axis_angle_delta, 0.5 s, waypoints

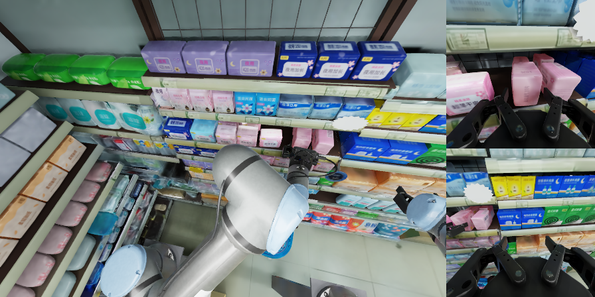R 382 -520 147, 90 -8 -42, -9 -100 0, 87. L 582 -195 57, 94 -15 -30, -16 -99 0, 80. Camera 73 -4 764, 52 19 -83, 20 -98 -10

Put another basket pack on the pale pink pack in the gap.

right position: 0.0 0.0 0.0; gripper: 8.7
left position: -0.6 0.0 0.2; rotation: -0.92 -0.39 -0.06 0.1; gripper: 8.0
